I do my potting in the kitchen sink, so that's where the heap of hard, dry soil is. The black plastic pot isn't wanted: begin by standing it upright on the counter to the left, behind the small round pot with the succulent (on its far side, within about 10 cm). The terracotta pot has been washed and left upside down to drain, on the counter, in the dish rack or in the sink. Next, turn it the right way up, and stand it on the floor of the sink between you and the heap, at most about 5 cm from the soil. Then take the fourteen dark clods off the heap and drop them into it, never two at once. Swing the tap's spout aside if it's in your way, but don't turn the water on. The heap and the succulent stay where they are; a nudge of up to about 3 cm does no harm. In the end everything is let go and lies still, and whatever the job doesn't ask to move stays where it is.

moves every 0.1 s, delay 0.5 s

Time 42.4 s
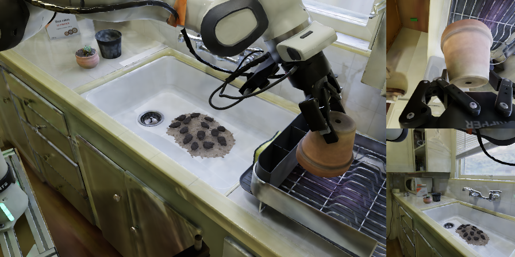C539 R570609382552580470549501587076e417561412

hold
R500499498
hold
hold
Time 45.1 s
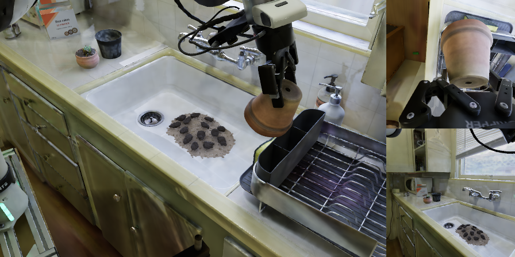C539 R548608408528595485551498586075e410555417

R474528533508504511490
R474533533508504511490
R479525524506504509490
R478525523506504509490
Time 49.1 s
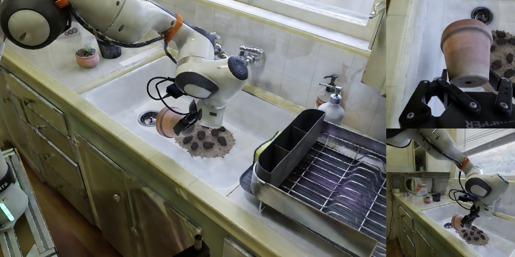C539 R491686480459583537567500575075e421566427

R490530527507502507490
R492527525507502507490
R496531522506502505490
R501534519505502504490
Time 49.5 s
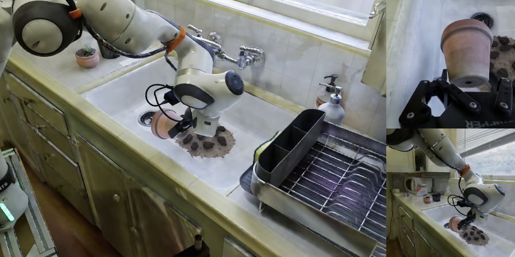C539 R486693485454579541568501574075e424569428

R505533516505502503490
R507531515504501503490
R508524514504501503490
R509518514504501502490
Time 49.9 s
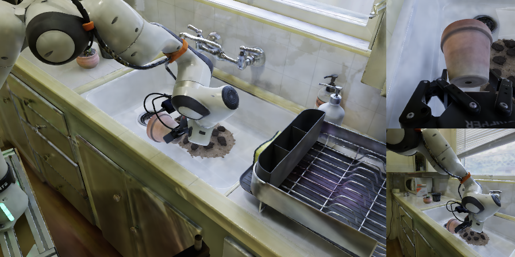C539 R481704490451575544568502573075e429575429

R509511514504501502490
R508507514504501502490
R508506512504501502490
R509507511504501502490
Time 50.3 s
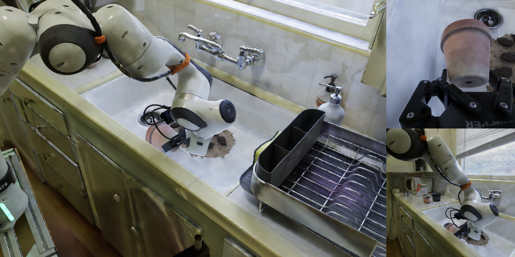C539 R480714490450574545568502573075e432581430

R510510509504502502490
R511513507503502502490
R511513506503502502490
R511514506503501502490
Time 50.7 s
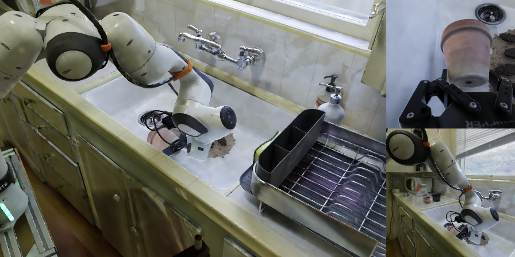C539 R481717491450574545568502573075e434584430

R511515506503501502490
R510515506503501502490
R509513508503501502490
R508513507503501503490
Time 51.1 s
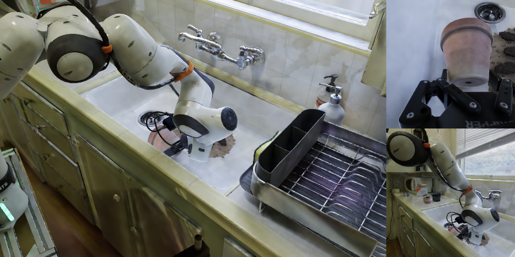C539 R482718490450574545569502573075e434585430

R508513507503501503490
R507511507503501503490
R506510508503500503490
R505508509503500503490
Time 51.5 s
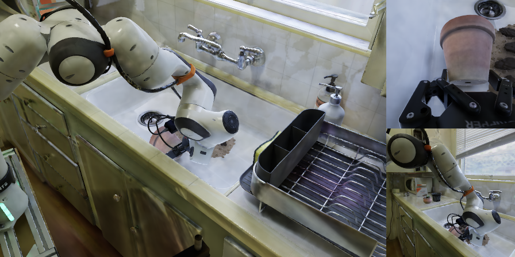C539 R483720489451574546569501573075e435587430

R504507509503500503490
R503505509503500503490
R503505508503500503490
R502504508503500503490
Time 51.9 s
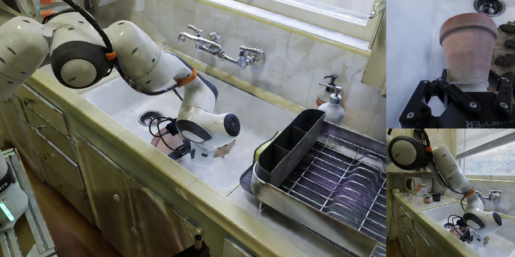C539 R485722489451574546569501572075e436588430

R502502507502500502490
R502501505
R502501505
R502501505
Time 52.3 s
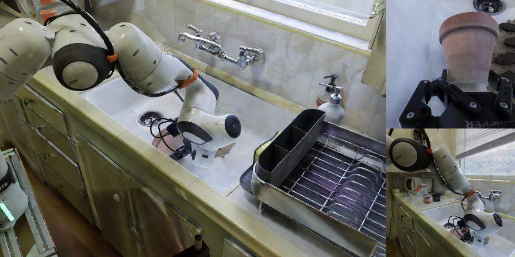C539 R485723489451574546569501572075e437589430

R502501503
R502501501
hold
R502501499
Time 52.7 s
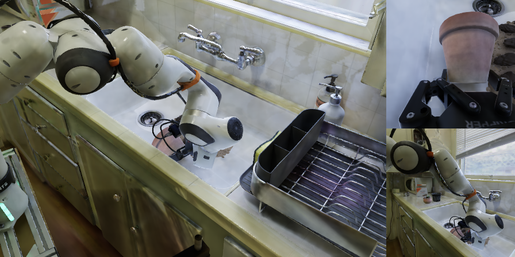C539 R485723490449572547569501573075e438592430

R502501499
R502501499
R502501499
R502501499
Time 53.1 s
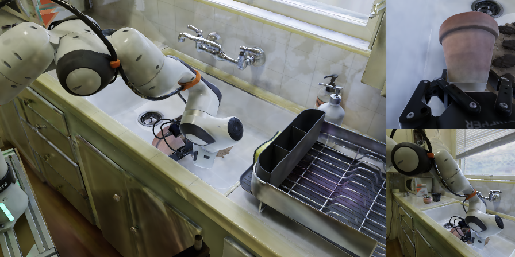C539 R485723491449571548569500573075e438592430

R501501499
R501501499
R501501499
R502501499500500499514
R502501499500500499509
R502500498500500499509
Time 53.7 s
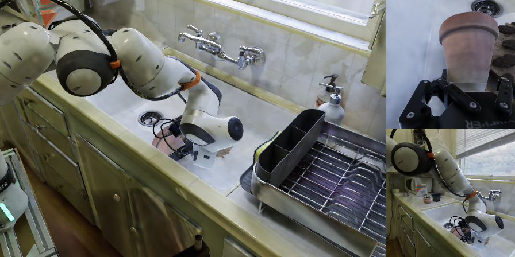C539 R485723491449571548569501572075e438592430

R500499498500500500505
R500491495
R502485492
R504470487
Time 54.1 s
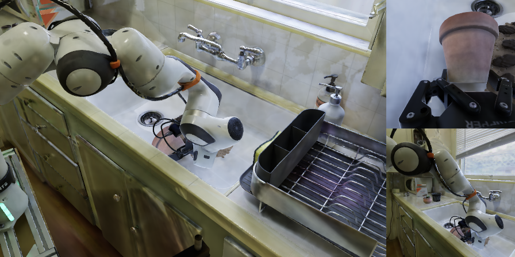C539 R485723491449571548569501572077e438592430

R504456481501499503500
R495437481501498504500
R485422482501498504500
R473413485500498504500
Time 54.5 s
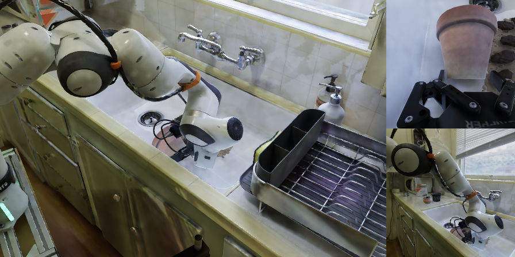C539 R488724491452573548570499571084e438592429

R468432488499497504500
R460432489499497504500
R453432489499497504500
R448427489499498504500
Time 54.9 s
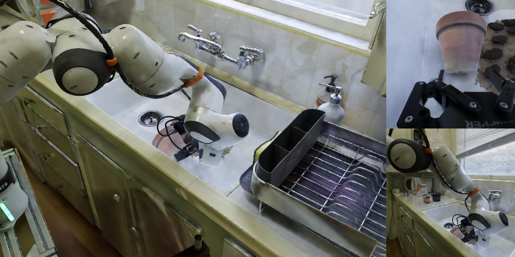C539 R492716488453573549571498571084e437589427

R455441489499498504500
R454450490497497502500
R451459492494495500500
R452472494489491497500
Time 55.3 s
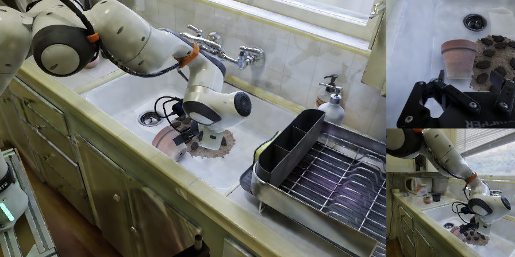C539 R490698487452573549570498571084e430576425

R456481496485488494500
R463489498482486492500
R468494499481485490500
R473498499480485490500
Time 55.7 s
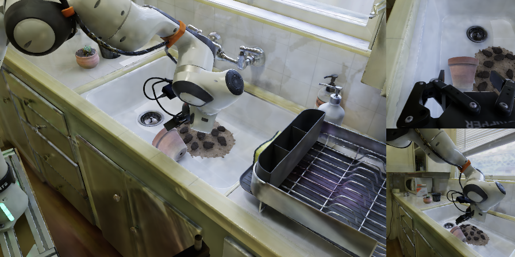C539 R483683486452574547569499572084e421565425

R476500498480486490500
R478501497480486490500
R479502497480486490500
R481503497480486489500
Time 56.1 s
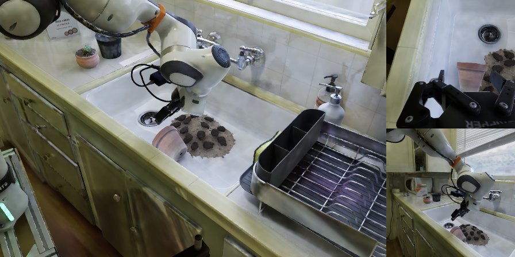C539 R476680487453583530561505579084e414559428

R482504497480486489500
R484505497479486490500
R486506497479486490500
R489508498479486490500
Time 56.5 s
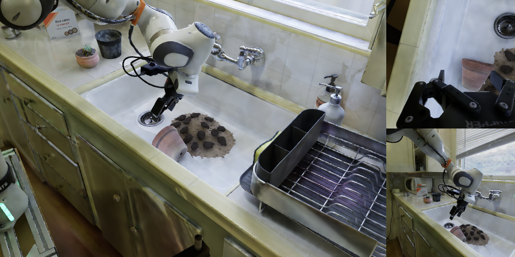C539 R472682491462592506549515586084e410558434

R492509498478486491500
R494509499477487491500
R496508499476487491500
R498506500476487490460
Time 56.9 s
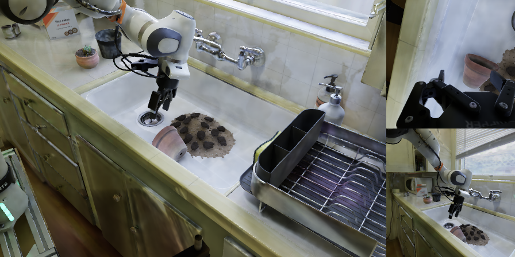C539 R470684494476595482539526588084e407558440

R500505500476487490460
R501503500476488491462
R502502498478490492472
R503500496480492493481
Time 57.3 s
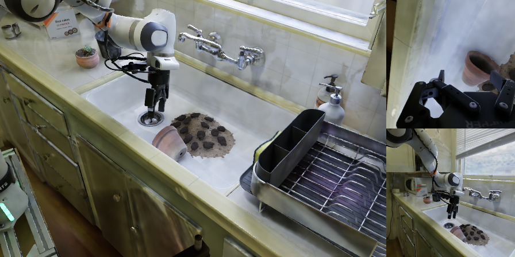C539 R467688498492592462529538588084e406561447

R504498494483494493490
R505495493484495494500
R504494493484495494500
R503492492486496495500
